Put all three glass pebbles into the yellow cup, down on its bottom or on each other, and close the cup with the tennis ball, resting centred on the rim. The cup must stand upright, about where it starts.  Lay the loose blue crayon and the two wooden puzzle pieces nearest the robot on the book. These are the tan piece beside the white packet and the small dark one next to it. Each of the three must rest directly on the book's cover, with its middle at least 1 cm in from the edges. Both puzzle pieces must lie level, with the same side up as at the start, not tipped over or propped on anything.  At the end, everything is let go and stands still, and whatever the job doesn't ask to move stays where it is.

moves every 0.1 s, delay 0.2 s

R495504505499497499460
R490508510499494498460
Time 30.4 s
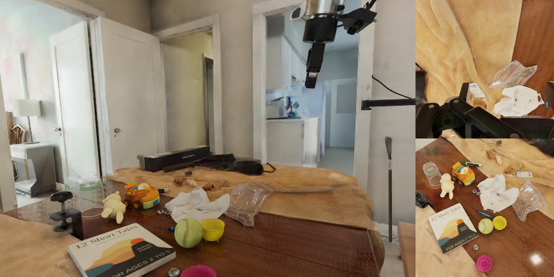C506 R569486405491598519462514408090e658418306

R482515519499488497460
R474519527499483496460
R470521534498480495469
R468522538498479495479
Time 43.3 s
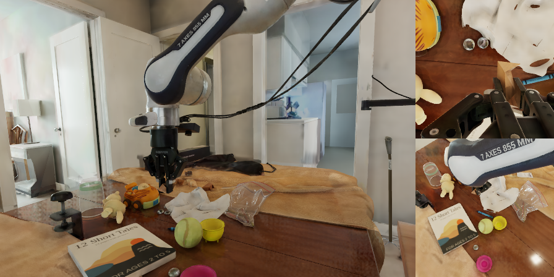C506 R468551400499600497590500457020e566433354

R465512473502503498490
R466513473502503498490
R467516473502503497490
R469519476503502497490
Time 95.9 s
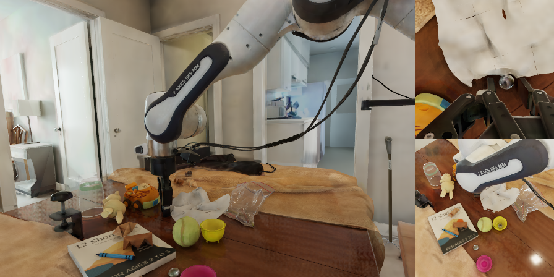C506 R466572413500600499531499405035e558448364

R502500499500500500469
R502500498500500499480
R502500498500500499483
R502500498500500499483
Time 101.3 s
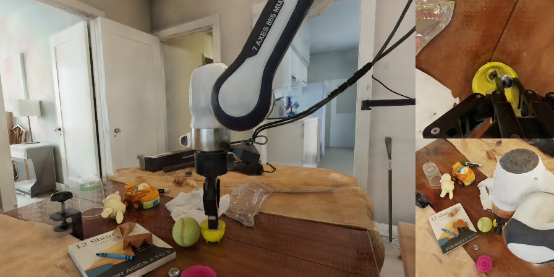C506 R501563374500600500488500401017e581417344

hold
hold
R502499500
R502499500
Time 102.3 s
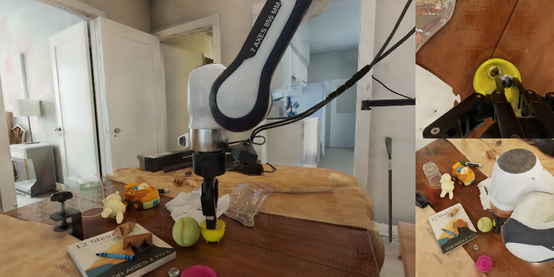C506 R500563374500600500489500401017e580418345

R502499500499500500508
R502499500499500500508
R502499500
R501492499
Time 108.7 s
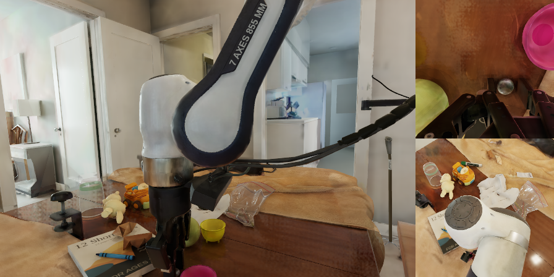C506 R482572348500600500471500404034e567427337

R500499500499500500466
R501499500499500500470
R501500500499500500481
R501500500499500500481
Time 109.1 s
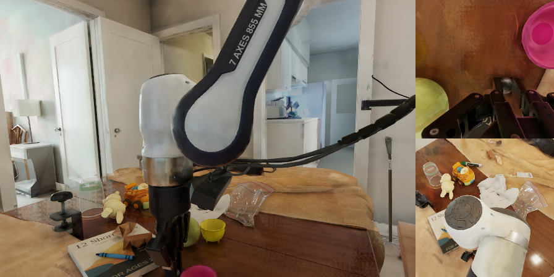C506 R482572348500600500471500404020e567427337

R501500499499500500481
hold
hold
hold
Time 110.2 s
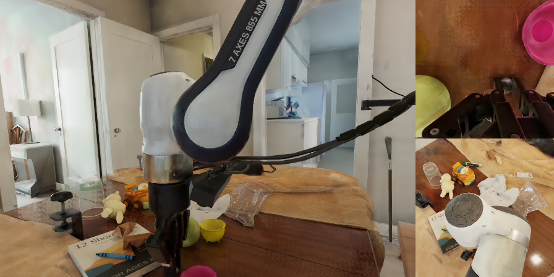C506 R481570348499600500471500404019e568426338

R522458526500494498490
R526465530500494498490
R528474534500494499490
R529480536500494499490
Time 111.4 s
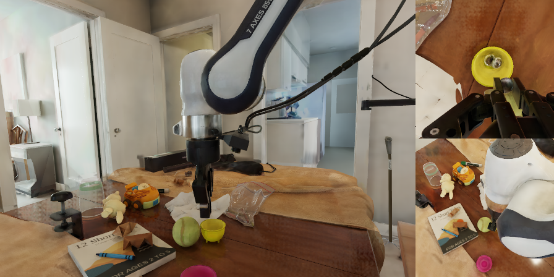C506 R498556374501600500484500401019e583416344

R504508511500497501490
R502508510
R499508508
R497509506
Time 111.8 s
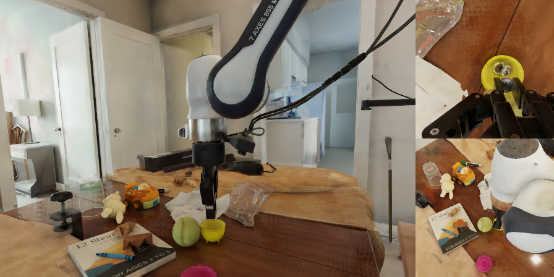C506 R501558377501600500486500401019e583416346

R496509505
R496510504
R496509504
R496506504
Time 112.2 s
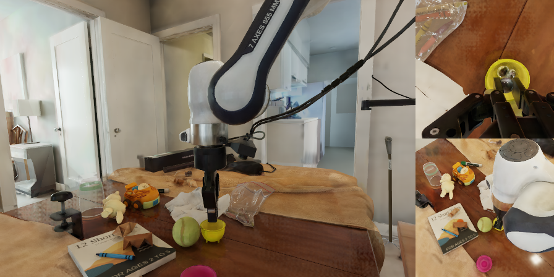C506 R501561378501600500487500401019e582417346

R496502504
R496500504
R495499504
R496499504
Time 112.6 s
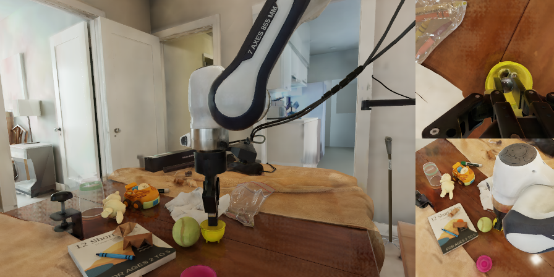C506 R502563378501600500487500401019e580418347

R496499503
R497499501
R497500500
R498500499
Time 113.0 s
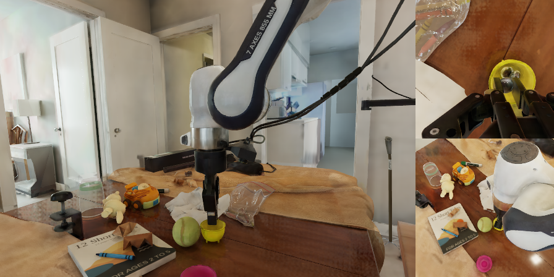C506 R501563379500600499487499401019e580418347

R499501499
hold
hold
hold
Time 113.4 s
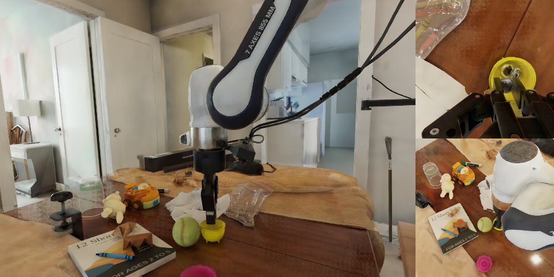C506 R500563379500600500488500401019e580418347

hold
hold
hold
R500499499500499500514
R500499499500499500506
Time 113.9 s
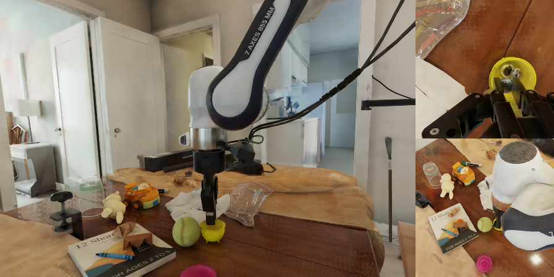C506 R500563379500600500488500401019e580418347

R500499499500499500506
hold
R501493500
R500486500500498500500
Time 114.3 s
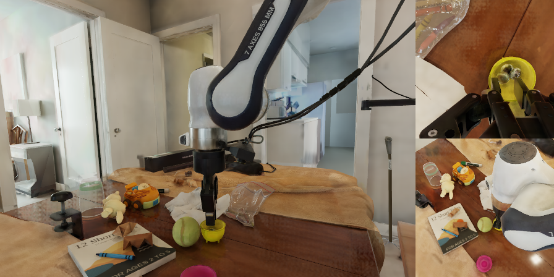C506 R500563379500600500488500401025e580418347

R498475498500496500500
R496465496500495500500
R489462491500493500540
R484463487500492499540
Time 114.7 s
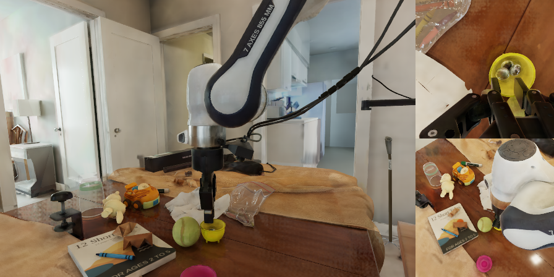C506 R499561379500600500490500401025e581418346

R478474483500492499540
R475485482500492499540
R480494487500494499535
R485505492501495498525
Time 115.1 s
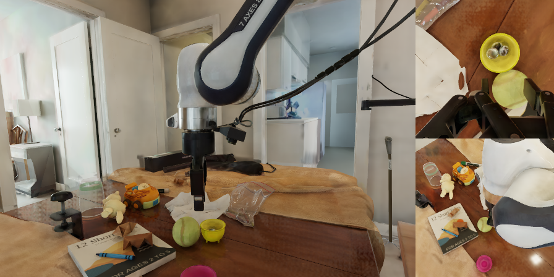C506 R493551376499600499497499400053e583416344

R489512496501496498515
R491516498501496498505
R492516499501496498500
R493513500501496499500
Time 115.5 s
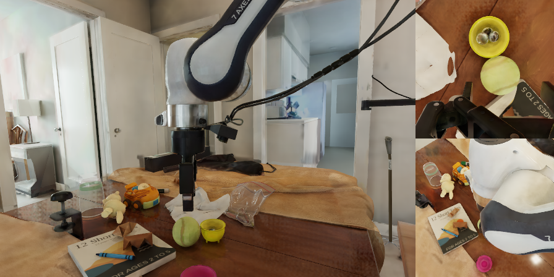C506 R488551372499600499501499400084e581417344

R494511501501497499500
R495510502
R496511502
R497511502
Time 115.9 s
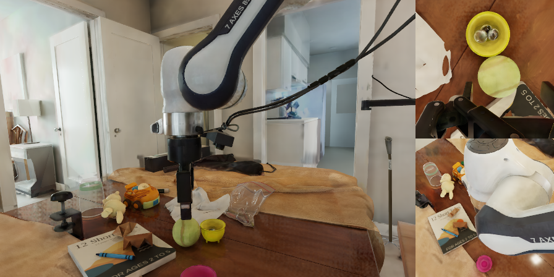C506 R487555371500600498504498400083e578419345

R497509502
R496506503
R496504503502498501500
R496502503502498501500
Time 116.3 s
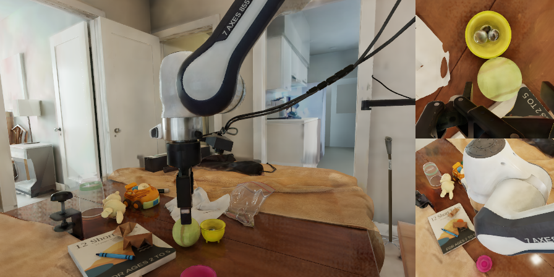C506 R487557371501600498504498400083e576420345

R497502503
R497502502
R498502502
R499501502
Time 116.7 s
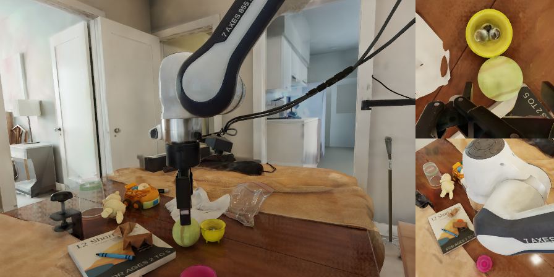C506 R486557371501600498505498400083e576421345

R500501502
R500500502
hold
hold
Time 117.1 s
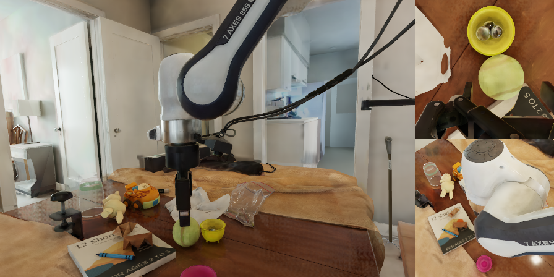C506 R486558371500600500507500400083e576421345

hold
hold
hold
hold
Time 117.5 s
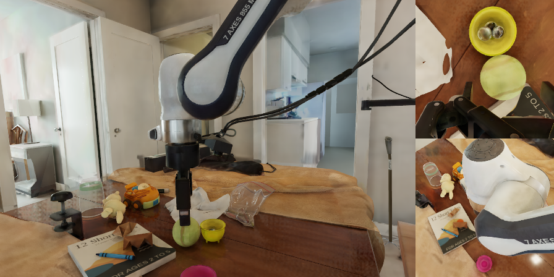C506 R486558372500600500506500400083e576421346

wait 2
R499506501
R498512501
R497512501
R498515501
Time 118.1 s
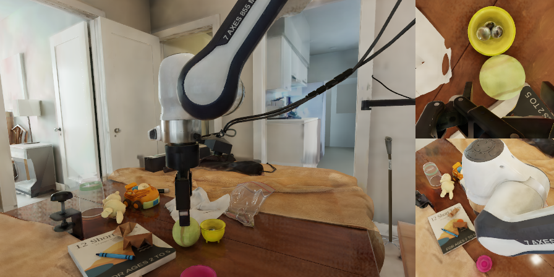C506 R486558372500600500506500400083e575421346

R498515501
R498513501
R498511501
R498510501
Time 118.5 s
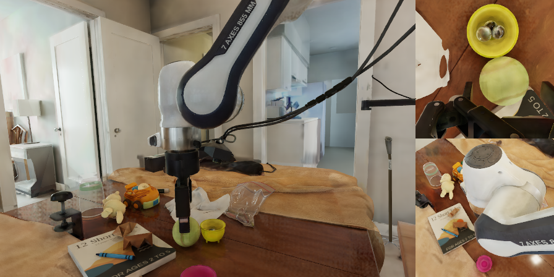C506 R486562372501600500506500400083e573423346

R498508501
R500508501
R500508501
R501506501
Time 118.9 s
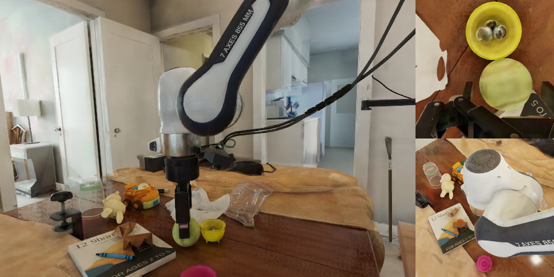C506 R485565372501600500506500400083e572424347

R502504500
R502502501
R502501501
R502501501
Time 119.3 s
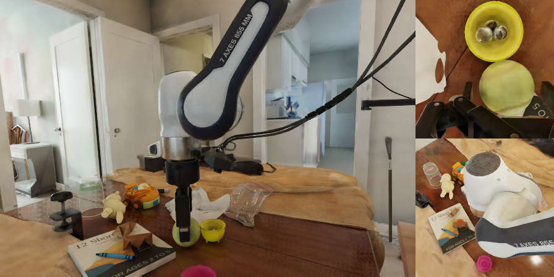C506 R486567372501600500506500400083e571425347

R502501500
R502501500
R502501500
R502501500
R502500500
R502500500
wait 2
R501499500500500501460
R501499500500500501460
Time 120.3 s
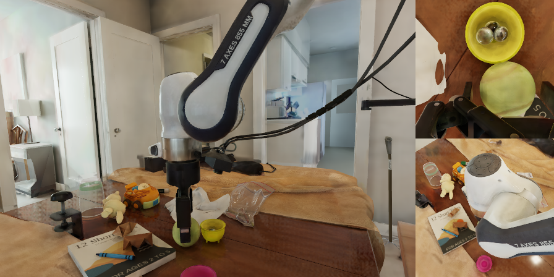C506 R486567372500600500506500400083e571425347

R501498500500500500460
R501498500500500500460
R501498499500500500460
R501498499500500500460
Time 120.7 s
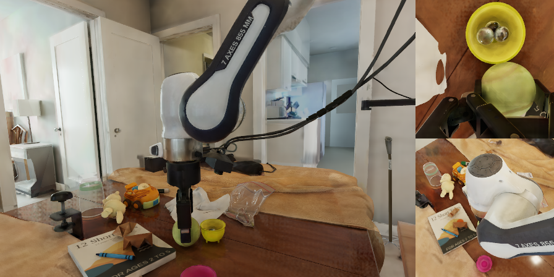C506 R486567372500600500506500400063e571425347

R501498499500500500460
R501498499
R500498499
R500498499
R500498499
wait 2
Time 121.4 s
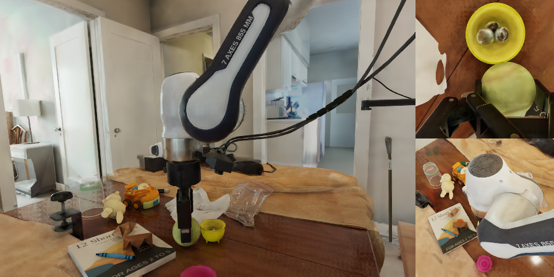C506 R486567372500600500505500400063e571425347

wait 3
R499499499
R499498498
R498497497
R498495497
R500489498
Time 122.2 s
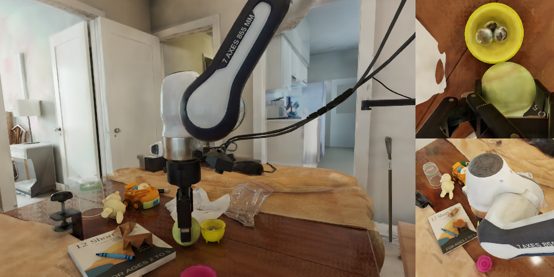C506 R486567372500600500506500400063e571425347

R502482498
R506472500
R510464502
R520464505
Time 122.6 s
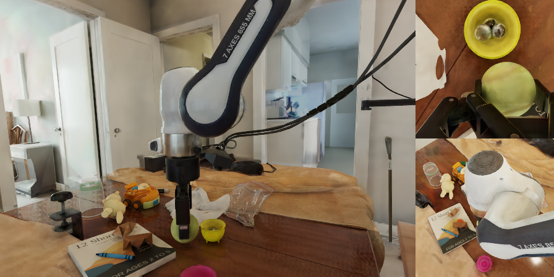C506 R485564371499600500506500400063e573423346

R529466509
R539479513
R542489516
R535497513
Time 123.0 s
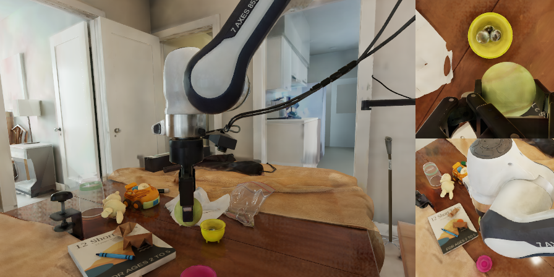C506 R489554372499600500505500400063e579418345

R525507511
R515513508
R508516507500497501490
R505517507500497501490
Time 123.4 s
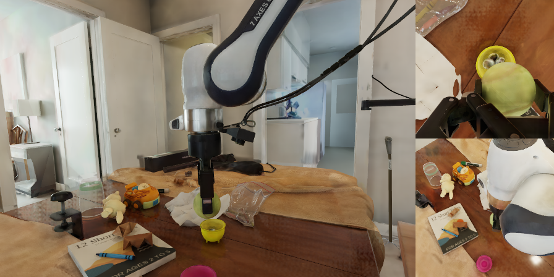C506 R499553375501600500503500400063e586415345

R502515508500497501490
R499515509500497501490
R497515509
R496515508
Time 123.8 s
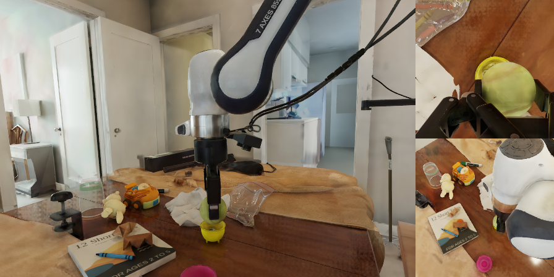C506 R502556375501600500503500400063e585415345

R496516508
R496515507
R496512507
R496509508
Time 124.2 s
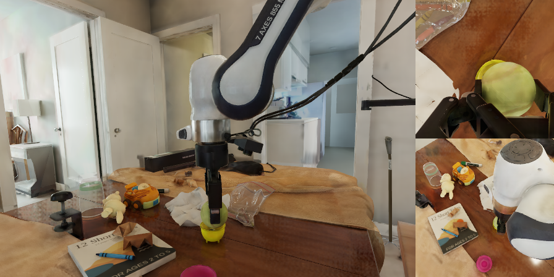C506 R502559375501600500503500400063e584416345

R495507508
R495506508
R496506507
R496505505
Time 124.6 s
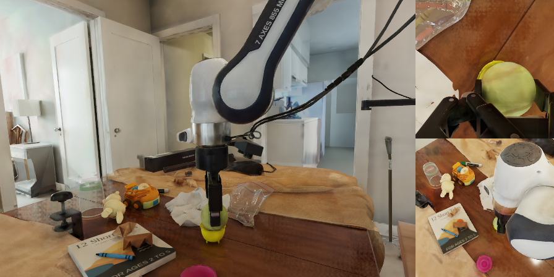C506 R502560375501600500504500400063e583416346

R496503502
R496501501
R497499499
R498499499
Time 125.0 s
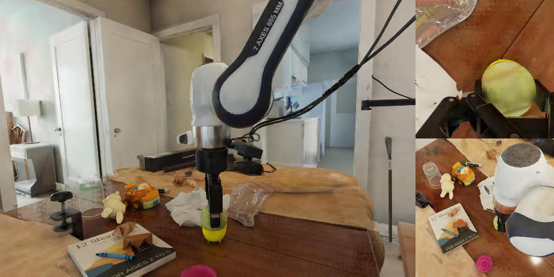C506 R502562377500600500506500400063e582417347

R499499498
R500499498
R501499498
R501499498
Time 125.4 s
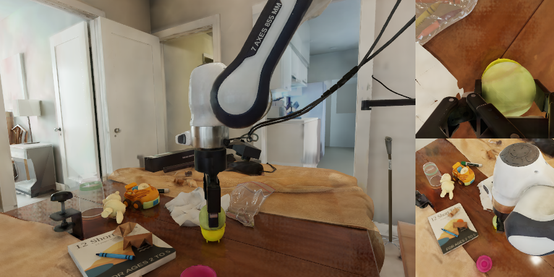C506 R501562377500600500506500400063e582417347

R501499498
R501499498
R501499498
R501499498
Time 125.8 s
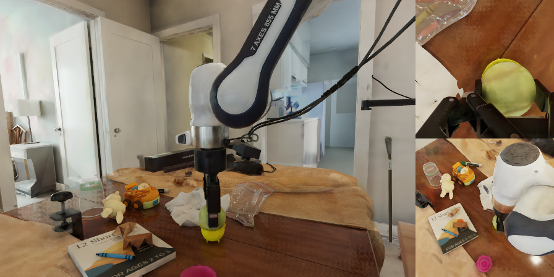C506 R501562377500600500506500400063e582417347

R501499498
R501499498500500500516
R501499498500500500516
R501499498500500500516
R501499499500500500509
R501499499
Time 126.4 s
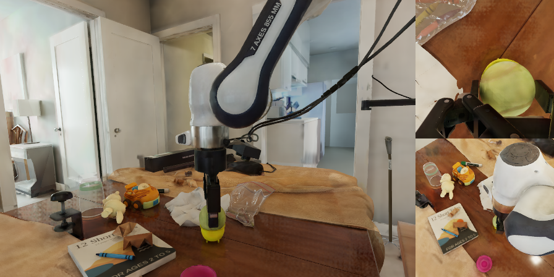C506 R501562377500600500506500400074e582417347

R502499500
R502494500
R502489500
R502478500500500500511
R502469500500500500511
R503458499500500500509
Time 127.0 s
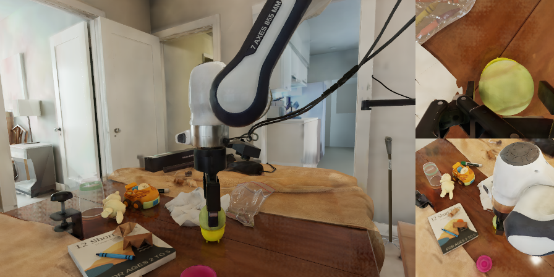C506 R501561377500600500506500400080e583417346

R503452499
R506449498
R508448497
R510455497
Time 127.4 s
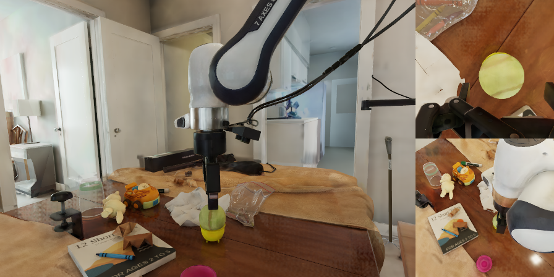C506 R501550377500600500506500400090e589413344

R512461497
R511474497
R510485497
R508494498
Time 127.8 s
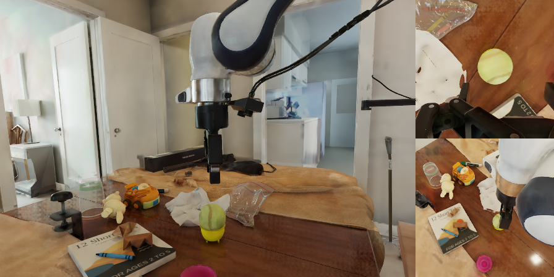C506 R502537376499600499506500400090e597409341

R506499499
R504501500
R504501500
R503500501
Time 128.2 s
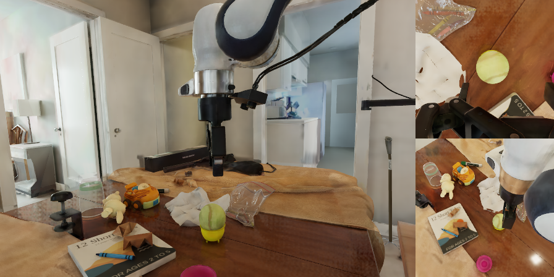C506 R504534375499600499506499400090e601408340

R502499501
hold
hold
hold
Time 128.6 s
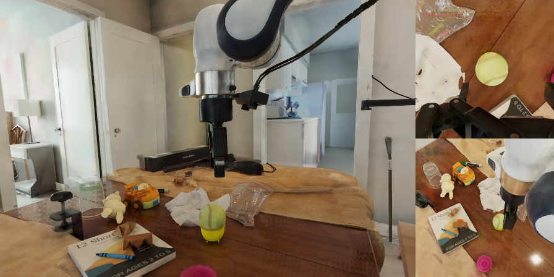C506 R504534375500600499506499400090e601408340

hold
hold
hold
hold
